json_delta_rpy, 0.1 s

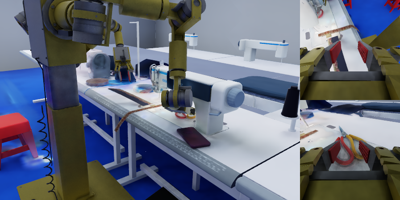R 479 -354 27, 75 48 -46, 54 -84 -1, 47. L 366 26 131, -21 -61 -77, -94 34 -1, 43. Camera -337 -1209 476, 55 77 -32, 82 -58 0

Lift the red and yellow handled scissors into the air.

{"right": {"position": {"x": 1.2, "y": -0.3, "z": -0.2}, "grip": 0.58}, "left": {"grip": 0.52}}
